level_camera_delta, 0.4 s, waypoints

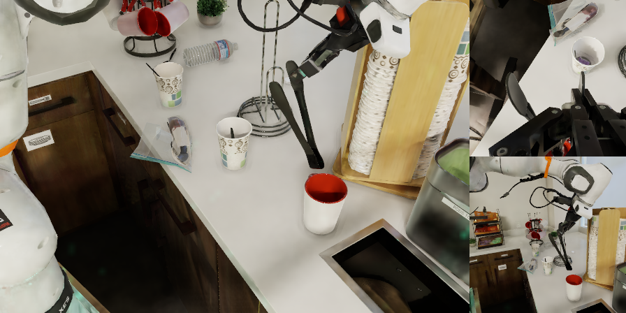R 116 423 707, -54 80 26, 46 3 88, 6. Camera 768, 0 66 75, 100 0 0

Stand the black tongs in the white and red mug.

R531511503502503506494
